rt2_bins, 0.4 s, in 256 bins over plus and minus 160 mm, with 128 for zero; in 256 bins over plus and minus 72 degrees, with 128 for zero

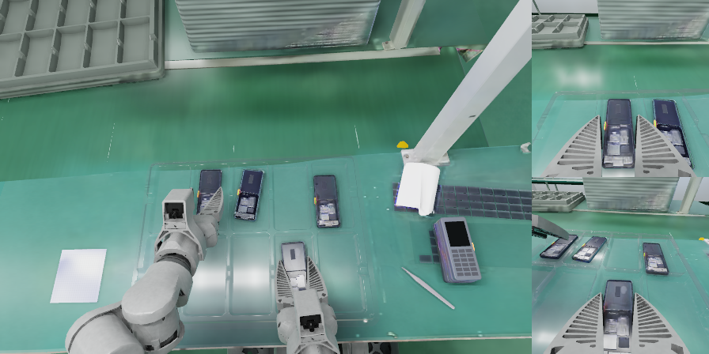R 484 68 21, 78 13 -62, 17 -99 0, 50. L 630 273 46, 75 3 -66, 5 -100 0, 56. Camera 383 89 732, 39 7 -92, 5 -100 -5

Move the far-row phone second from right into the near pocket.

0 128 128 128 128 128 129 116 146 129 116 128 128 128 197
